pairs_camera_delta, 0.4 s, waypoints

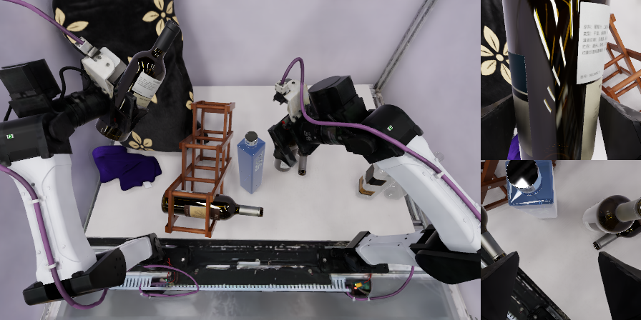R 117 -44 621, -51 -9 86, 69 -63 34, 84. L -252 -140 581, 50 -52 70, 77 63 -8, 75. Camera 853, -3 -49 -87

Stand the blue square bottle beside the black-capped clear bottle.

R: position x=-43 y=+33 z=+48 rotation rx=-7.6 ry=+6.5 rz=-6.7 grip=+1 | L: position x=+0 y=-1 z=-1 rotation rx=+0.2 ry=+0.0 rz=+0.0 grip=-41
